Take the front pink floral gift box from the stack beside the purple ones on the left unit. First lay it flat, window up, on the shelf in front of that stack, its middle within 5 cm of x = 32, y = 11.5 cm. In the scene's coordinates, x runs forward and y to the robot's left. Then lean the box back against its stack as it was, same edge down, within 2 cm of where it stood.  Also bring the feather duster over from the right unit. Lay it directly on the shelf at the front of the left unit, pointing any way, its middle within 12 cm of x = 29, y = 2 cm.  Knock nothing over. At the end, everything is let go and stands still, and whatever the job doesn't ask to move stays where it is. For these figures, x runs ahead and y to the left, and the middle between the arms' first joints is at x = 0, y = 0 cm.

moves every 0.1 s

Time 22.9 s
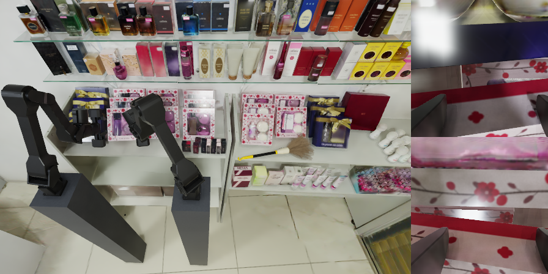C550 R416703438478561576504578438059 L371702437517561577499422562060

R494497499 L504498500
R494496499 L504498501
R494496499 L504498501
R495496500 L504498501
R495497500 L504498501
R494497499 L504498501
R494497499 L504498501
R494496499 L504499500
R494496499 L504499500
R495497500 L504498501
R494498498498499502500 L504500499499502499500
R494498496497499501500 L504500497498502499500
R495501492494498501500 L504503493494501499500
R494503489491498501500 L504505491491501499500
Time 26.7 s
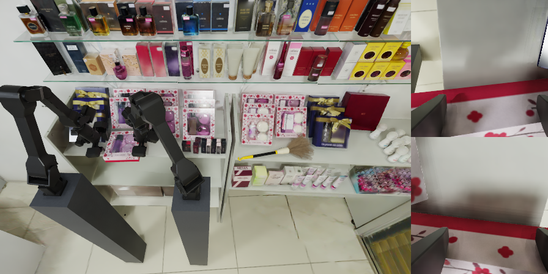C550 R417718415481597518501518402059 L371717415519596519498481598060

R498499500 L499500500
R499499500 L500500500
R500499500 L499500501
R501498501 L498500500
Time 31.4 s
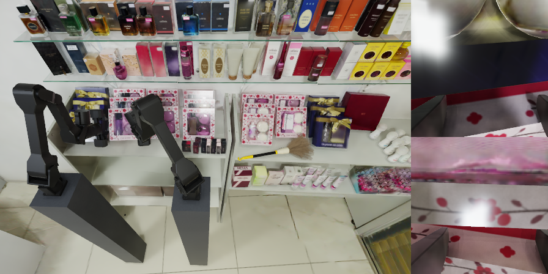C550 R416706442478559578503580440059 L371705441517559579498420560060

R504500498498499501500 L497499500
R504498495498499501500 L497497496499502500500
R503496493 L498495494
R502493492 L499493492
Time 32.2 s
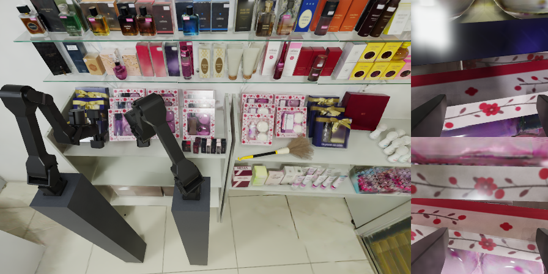C550 R417700436475560576503579439059 L371700434521559578499421561060

R501491488 L500491488
R502491489 L499491489
R502491489 L499491489
R502492489 L499491489
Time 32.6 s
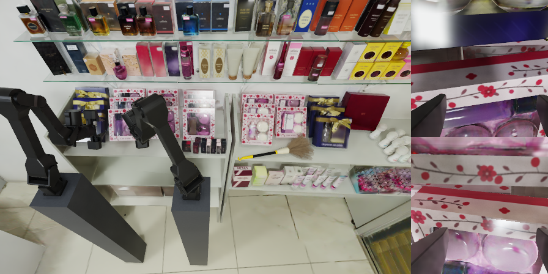C550 R417697431475560576503579439059 L371696430521559578499421561060

R502492489 L499491489
R502494491 L499493492
R502495494 L499495494
R501498497 L499498497
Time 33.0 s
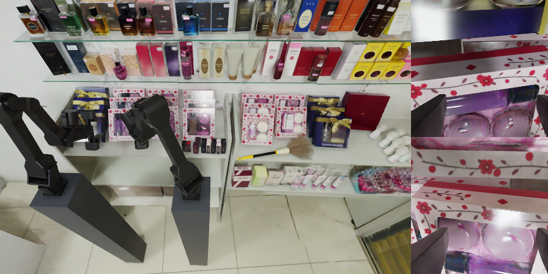C550 R418694428475560576503579439059 L370694427521559578499421561060

hold
hold
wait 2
L500492506502500499500
L502468518508500499500
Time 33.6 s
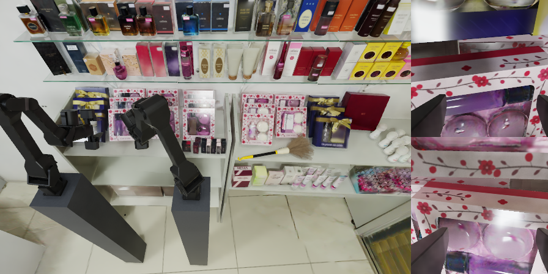C550 R418694428475560576503579439059 L370691429520557579499419559060

L503439530516500499500
L503417532521500498500
L503407526523500498500
L502415514519500498500
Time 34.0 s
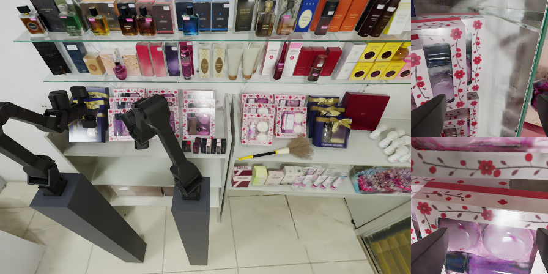C550 R418694428475560576503579439059 L372659440522533592496406534060

L500442506513500499500
L500477501505500499500
L500496500
hold
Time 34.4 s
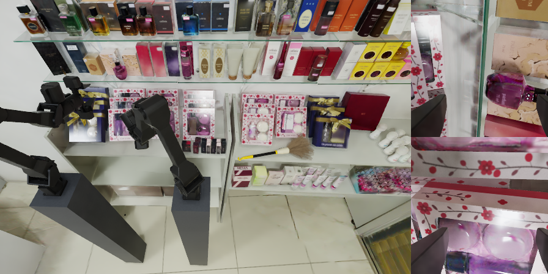C550 R418694428475560576503579439059 L371649441522525594495404527060

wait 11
R501499501499500500500
R506497504499500498500
R514496508498501496500
R521493511497501494500
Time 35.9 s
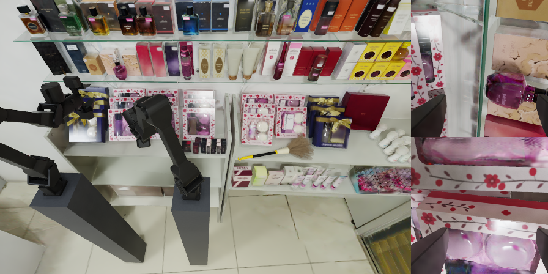C550 R422693430478562575505578437059 L371649441522525594495404527060

R529491512496502492500
R536489512495502491500
R541486512495502490500
R546484510494502490500
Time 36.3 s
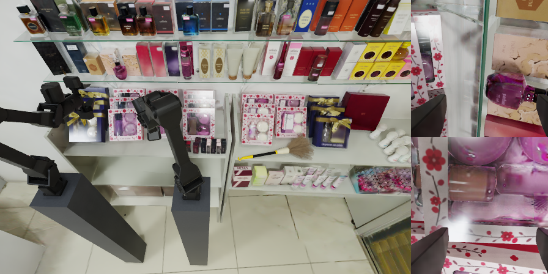C550 R436688435488570571512572432059 L371649441522525594495404527060

R551482506492502490500
R556481502491503490500
R557480496490502490500
R558478489490502491500
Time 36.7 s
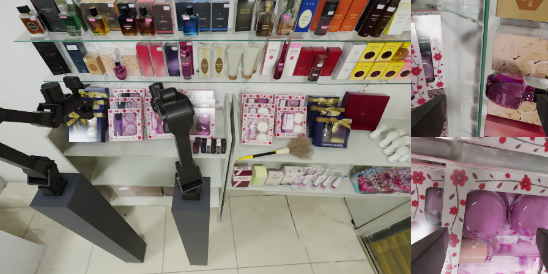C550 R458680435500579561519560422059 L371649441522525594495404527060

R557477483490502492500
R555477477489502494500
R551478472489502495500
R547479467489502496500
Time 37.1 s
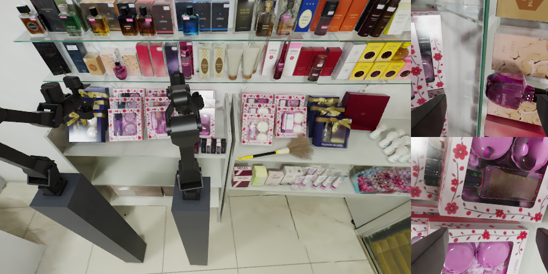C550 R480670426508587549520546414059 L371649441522525594495404527060

R539480464490501497500
R534481463491501498500
R528482464492501499500
R522485466492501500500
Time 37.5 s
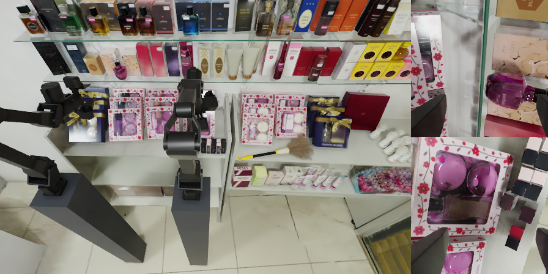C550 R493662412511592537519535408059 L371649441522525594495404527060

R517487469494500501500
R512490474495500501500
R508493481496500501500
R503495489
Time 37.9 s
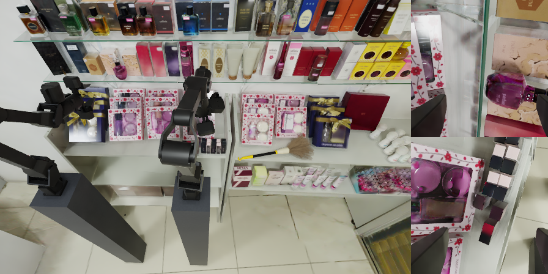C550 R497659403509595531519529406059 L371649441522525594495404527060

R501498496
hold
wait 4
R502500502
R509500507
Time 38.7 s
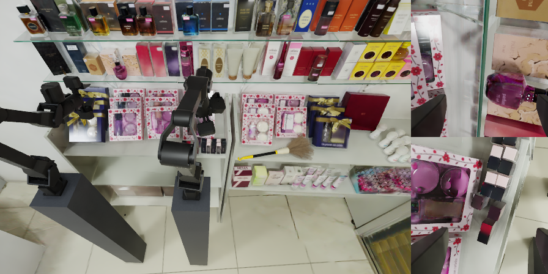C550 R498658403509595531518529406059 L371649441522525594495404527060

R517500516499500499500
R527501523498500498500
R538503528498500498500
R549507531498500498500
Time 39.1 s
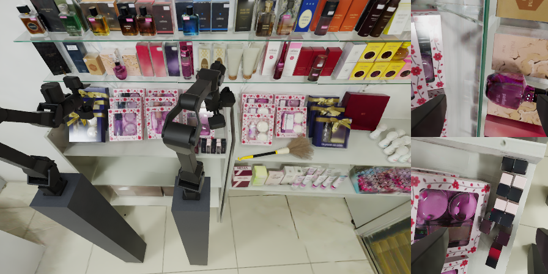C550 R510659412511595529519526405059 L371649441522525594495404527060

R559512532498500498500
R569519528497500499500
R578526523497500499500
R584533515498500498500
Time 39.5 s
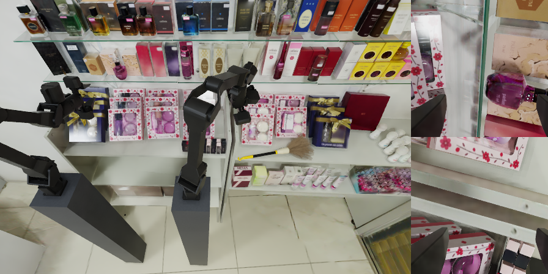C550 R538669422512596525519523404059 L371649441522525594495404527060

R587540506498500498500
R588543496
R585547486498500499500
R577549478
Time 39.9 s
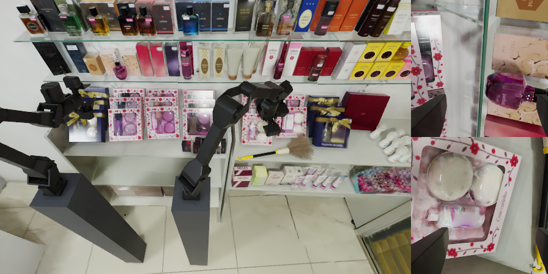C550 R572687419512597523519521404059 L371649441522525594495404527060

R568548473499500499500
R557543472
R545536474499500499500
R531528479
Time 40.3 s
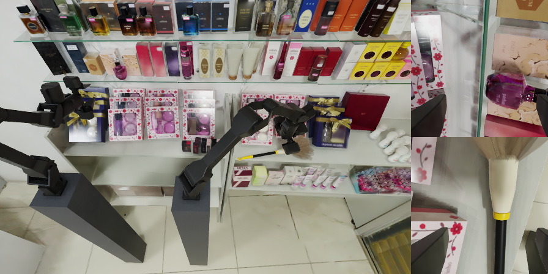C550 R593704408513597522518520404059 L371649441522525594495404527060

R518518487
R507507495
hold
hold
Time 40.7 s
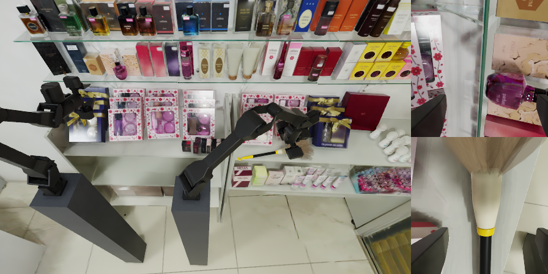C550 R596707406513597522519520404059 L371649441522525594495404527060

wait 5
R501503500500500500494
R501505502500500500494
R503510503
R503514504
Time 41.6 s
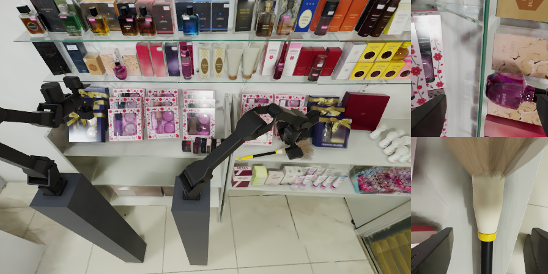C550 R597710407513597522519520404053 L371649441522525594495404527060

R503515504
R503514504500501500500
R504514504
R504515504
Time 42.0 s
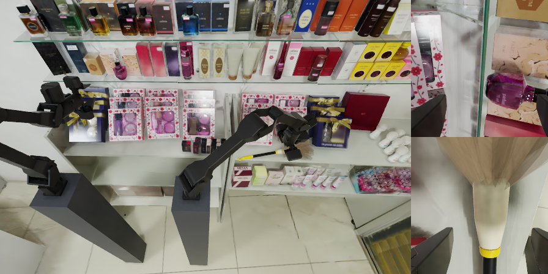C550 R598715409513597523518520404053 L371649441522525594495404527060

R503515505
R503515505
R502516503
R501515503
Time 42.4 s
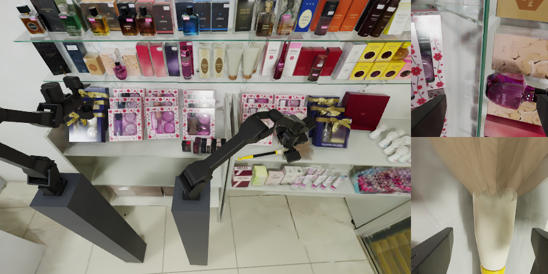C550 R599721411513597523518520404053 L371649441522525594495404527060

R501509502
R501510501
R502510502
R500511502
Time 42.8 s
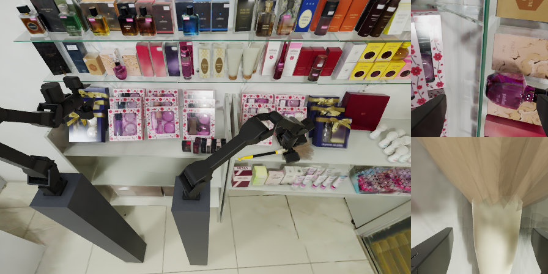C550 R600724412513597523518520404053 L371649441522525594495404527060

R501509501
R501508501
R501505501500501500460
R500502500500501500460
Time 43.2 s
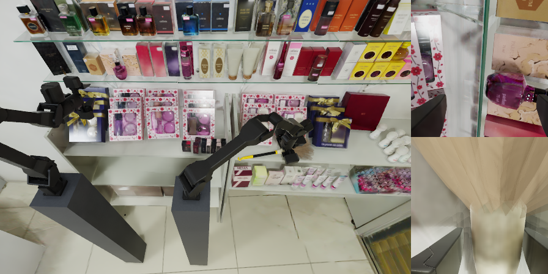C550 R600727412513597523518520404033 L371649441522525594495404527060

R500500499500501500461
R499501499499500501474
R500501500500500500475
R499501500500500500475
